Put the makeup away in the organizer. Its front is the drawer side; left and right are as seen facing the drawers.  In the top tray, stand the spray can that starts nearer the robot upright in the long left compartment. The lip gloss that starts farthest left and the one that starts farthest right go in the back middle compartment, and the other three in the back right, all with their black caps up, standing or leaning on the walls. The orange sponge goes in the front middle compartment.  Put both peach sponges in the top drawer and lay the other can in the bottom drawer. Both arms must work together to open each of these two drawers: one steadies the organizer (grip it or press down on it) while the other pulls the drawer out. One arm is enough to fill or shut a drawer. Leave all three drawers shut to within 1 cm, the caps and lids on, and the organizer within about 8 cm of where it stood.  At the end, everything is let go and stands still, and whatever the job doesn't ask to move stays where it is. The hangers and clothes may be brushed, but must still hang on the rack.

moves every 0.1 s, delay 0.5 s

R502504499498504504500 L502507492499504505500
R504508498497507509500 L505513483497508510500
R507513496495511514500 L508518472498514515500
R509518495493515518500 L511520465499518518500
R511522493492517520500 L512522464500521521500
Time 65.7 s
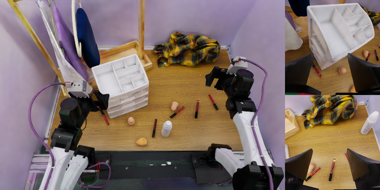C561 R587678376498533594599515497086 L450677351525523594594470482086

R513524493492519520500 L511524465499522522500
R513525493491519521500 L510526469499522523500
R513524493491519521500 L508526472499521524500
R513524494491520521500 L508524474500522524500
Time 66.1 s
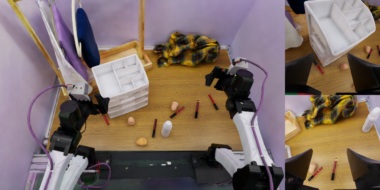C561 R587680375500535594597523492086 L451679345530525592594478475086

R513524493492520521500 L507523477500522524500
R512525493492520521500 L503521481500520524500
R512525492492520521500 L503518483501520524500
R512524493492520521500 L503515485501521524500
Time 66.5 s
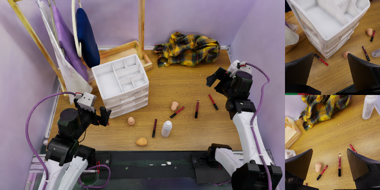C561 R590685374507543590589539475086 L454684336541532585590497457086

R511524493491520521500 L503512487501521524500
R511524492491520521460 L500510491501519524460
R510524492491520520460 L500506492502519523460
R510522492492520520464 L500503494503520523460
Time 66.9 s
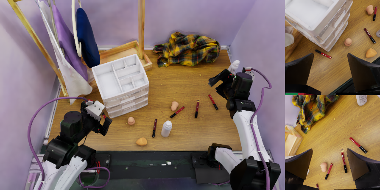C561 R593691372513551585575551458086 L456691330549543576579515441086

R509522492492520520491 L499502495504520522479
R510522492492521520494 L498502498504519523484
R508522491491520520500 L498502498504519523493
R507522492491520520500 L499502499503520523500
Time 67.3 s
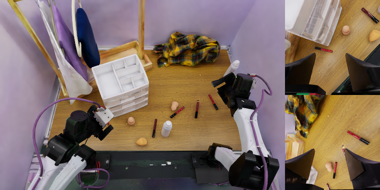C561 R596697370516561578556559442048 L458697326553556564560528425048

R506521492491520521500 L498502500503520522500
R506520492492520521500 L497502502503519522500
R505517493493520521500 L498502501503520521500
R504515494493519521500 L498501502504520521500
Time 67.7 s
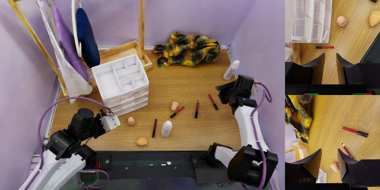C561 R599703369519569570534563430039 L458700324551567554537539416028

R503515494493519521500 L498501502503521521500
R503515495493519521500 L497502503503521521500
R502513496494519520500 L497502504503521521500
R502511497494520520500 L497503505503522521500
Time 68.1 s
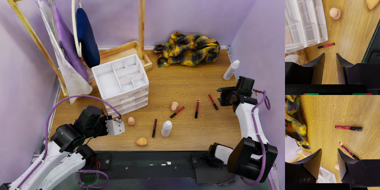C561 R602709367518578560509560420039 L458703324545578544512544411028

R502510497494520520500 L497503505504522521500
R502510497493520521500 L496503507504522521500
R503509498494520521500 L496504508503522520500
R502508499494520520500 L496506510503522521500
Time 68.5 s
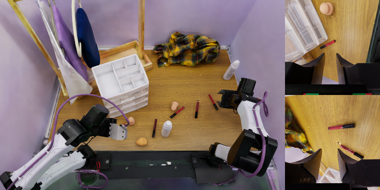C561 R603715365514585551484553417039 L458707324537586536485543411028

R502506501494520520500 L496508511502522521500
R502505502494519519500 L495511513502522521500
R502505502494519519500 L494514514502522521500
R502506501494519519500 L493519516501521521500
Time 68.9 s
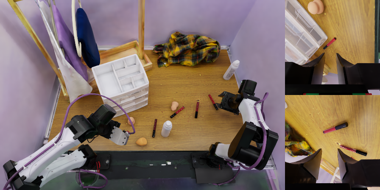C561 R604721363507590543461542418039 L458710325526592530459539417028

R501506500494519519500 L491525516500521521500
R501505500494517518500 L489527515499518520500
R500502501495515516500 L488524515500515517500
R499500502496512513500 L489518514500513514500
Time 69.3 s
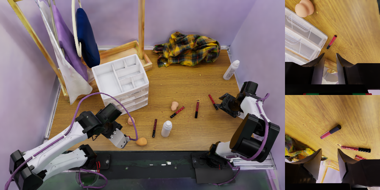C561 R605725362499593536441529425039 L457714328513596526437529428028

R499498502497510511500 L491514512501511511500
R499497502498508509500 L492511508500508509500
R500496502498507508500 L491510505500506508500
R500496502498506507500 L491509503499505507500
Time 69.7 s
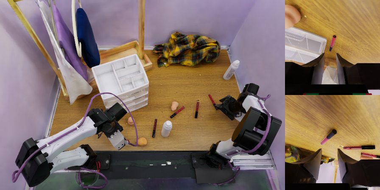C561 R606729361491594531427515434039 L455723332499597523422513439028

R499496502498506507500 L489510503498504508500
R499497501497505507500 L488510502498504508500
R499497501497505507500 L488510501498504508500
R500497501498505506500 L489508500498503507500
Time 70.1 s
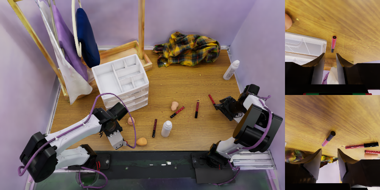C561 R606730362487594531422510439039 L455726335495597524416509446028

R500496500498504505500 L491506499498502506500
R499495500499503505500 L492504499498501505500
R499495500499503504500 L492503498498501504500
R499495500499502504500 L492502497498501504500
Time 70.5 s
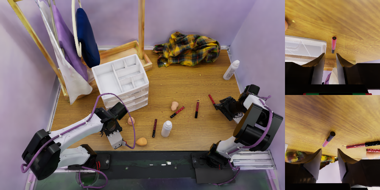C561 R606731362485594530419506441039 L453728337492597524414505449028

R499496501499502503500 L491502497498500504500
R499497501 L492502496498500504500
L493502496498500504500
R498501498 L495502496498500503500
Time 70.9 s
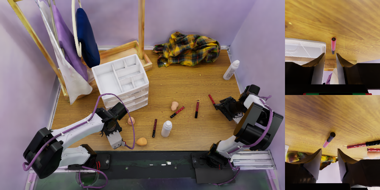C561 R606731362484594530418505443039 L453729337491597524413504450028

R499500499 L496501497
L498501498
hold
hold
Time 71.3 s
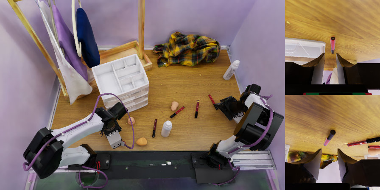C561 R606730362483594530417503444039 L452730337489597523413502450028

hold
hold
R502504502501498499500 L503503503501500499500
R503507503502497498500 L506506505502501498500
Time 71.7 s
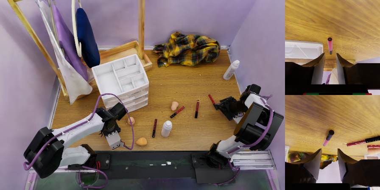C561 R606730362482594530417502444039 L451730336487597522413500451028

R504514502501497498500 L506513506502501498500
R504518500501497499500 L506518506503501498500
R504516500502497498500 L507514506503501497500
R502517498502497498500 L507512507503500497500
R499518497501497499500 L508509508503500497500
R497518495500497499500 L507509507503500497500
R497518495500497500500 L505509505502500498500
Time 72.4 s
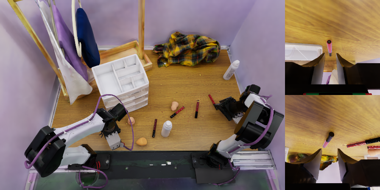C561 R606732362481594529417501444039 L451733336486597521413499451028

R496516494500497500500 L505508504502500498500
R497516494500497500500 L505508504
R497514494 L505506504
R496514493 L504505503
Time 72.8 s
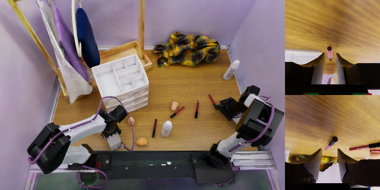C561 R607735363482594529417502444039 L451737336487597521413499451028

R495514493 L504505503
R495512493 L503505502
R496511494 L503505501
R496508495 L503505499
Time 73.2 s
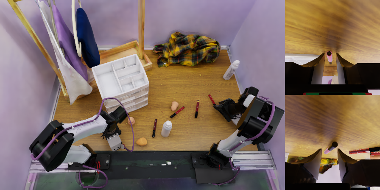C561 R607738363482594529418501443039 L451740336486597521413498451028

R496507495 L504505499
R496507494500497500461 L504505498498500498472
R496507494500497500461 L504505498498500498472
R496506494499498500474 L504504498498501498481
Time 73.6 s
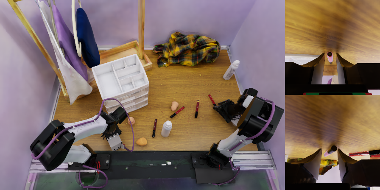C561 R607740362482594529418501443039 L451740337486596524413500451028

R497506495499499500488 L505504498498501497488
R498505495498499500488 L505504498498501497488
R498505494498500500488 L505504498498501497488
R498505494 L505504498498501497490
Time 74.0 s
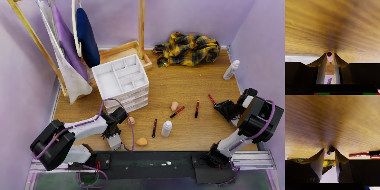C561 R607740362481594529418502443012 L450740338485596525413499451012

R498505494497500500490 L505504498498501497490
R499505495497500499490 L505504498498501497490
R500504495497500499490 L505504498498501497490
R500504495497500499490 L505504498498501497490
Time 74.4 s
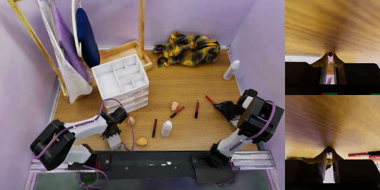C561 R607740363481593531419503442012 L450740338485596525413499451012

R500505495496500499490 L505504498498501497490
R500505495496500499490 L505504498498501497490
R500505495496501499490 L505504498498501497490
R500504495496501499490 L505504498498501497490
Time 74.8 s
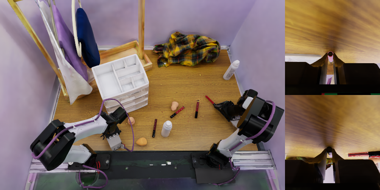C561 R607740363480593532419503442012 L450740338485596525413499451012

R500504495496501499490 L505504498498501497490
R500505495496501499490 L505504498498501497490
R500505495496501499490 L505504498498501497490
R500504495496501499490 L505504498498501497490
R498498491495500500490 L501498493497497499490
R495493488493500501490 L496492489495494500490
R496480490495499500490 L497483485496487499490
R497467492496497498490 L500474482498481498490
R497458499501493495490 L508471479500475496490
R499450509507490491490 L515471478503471495490
R496451513511486489490 L517480475503469495490
R492455512511484488490 L517487472502469496490
R490458511511482488490 L515498475501471497490
R489458512512482487490 L515504479501474497490
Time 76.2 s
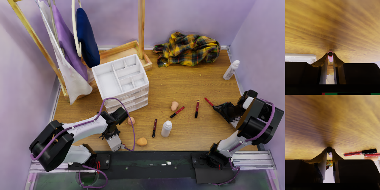C561 R605737358479594526420499440012 L449737333482596519419496441012

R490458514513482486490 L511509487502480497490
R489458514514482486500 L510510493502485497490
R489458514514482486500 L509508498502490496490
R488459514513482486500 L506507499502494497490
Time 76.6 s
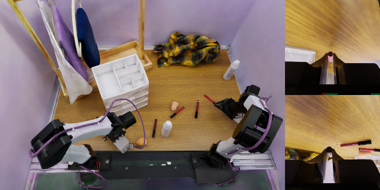C561 R602728360483593531429510430012 L454734326480596517434499425012

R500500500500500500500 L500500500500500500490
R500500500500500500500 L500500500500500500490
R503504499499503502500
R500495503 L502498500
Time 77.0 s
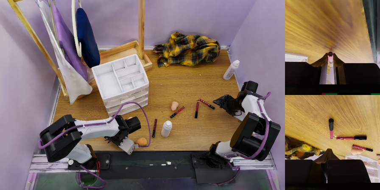C561 R597721361486592537444523420000 L455738322476596513446498416012

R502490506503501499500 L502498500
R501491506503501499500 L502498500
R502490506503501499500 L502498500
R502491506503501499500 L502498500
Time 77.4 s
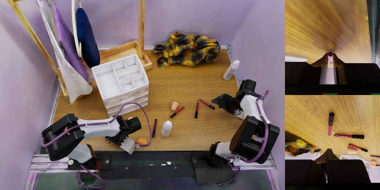C561 R595721360485592535449524417000 L455739322477596513447499415012

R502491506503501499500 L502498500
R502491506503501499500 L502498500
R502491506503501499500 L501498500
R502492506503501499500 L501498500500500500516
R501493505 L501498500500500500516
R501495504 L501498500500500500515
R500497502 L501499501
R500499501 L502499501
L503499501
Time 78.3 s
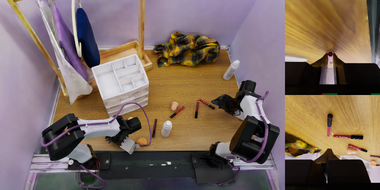C561 R595720360486592537449525418000 L455739322477596513447499415012

L503499501
L502499501
L502499501
L497492498500498501500
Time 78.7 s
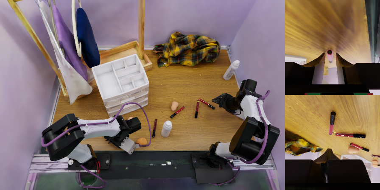C561 R596719361487591538449526418000 L455739322476596512447498415027

L494485495499496502500
L493475494500491500500
L494468493502486497500
L493466492503480494500
L491467491503476492500
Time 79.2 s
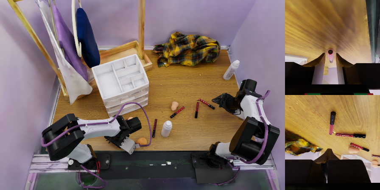C561 R596719361487591538449526418000 L455739322476596513447498415027

L488471490503473492500
L486473490503471491500
L487476490504471491500
L489477491504472490500
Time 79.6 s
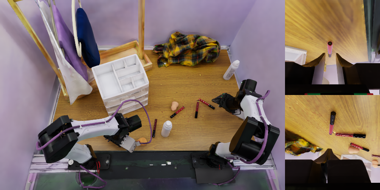C561 R596719361487591538449526418000 L456731321478597513454502411027

L490479492504472489500
L491481493504472489500
L491483494505471488500
L492484494505472488500
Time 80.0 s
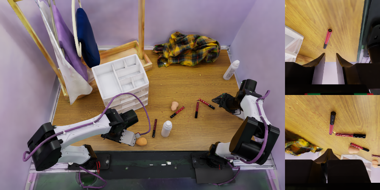C561 R596719361487591538449526418000 L453722320485598513477509403027

L493486495505472488500
L495486496505472487500
L495488497504472487512
L496489498504472487512
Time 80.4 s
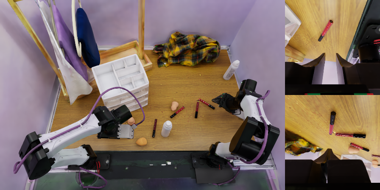C561 R596719361487591538449526418000 L450715318491599515503515401027

L496490499505472487509
L497491499505472488500
L497492500505472488500
L498493501504471488500
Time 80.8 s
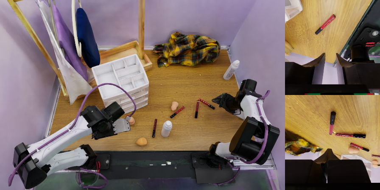C561 R596719361487591538449526418000 L447711316498598518529518406030

L498494503504471488500
L498494504504471488500
L498495505504472489500
L499495505504472489500
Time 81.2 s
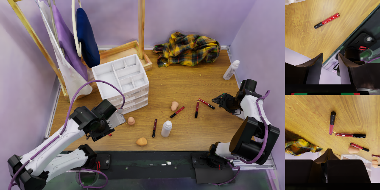C561 R596719361487591538449526418000 L445708315502597523554518417038

L499496506504472489500
L499496506503471489500
L498497507503471490500
L499498508502471490500
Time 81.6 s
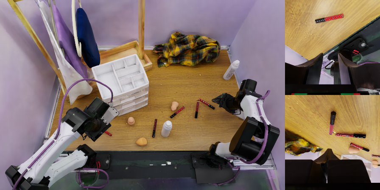C561 R596719361487591538449527418000 L443707315504596526575514436038

L499499509502471491500
L499499510502471491500
L499500511502471492500
L499502512501471492500
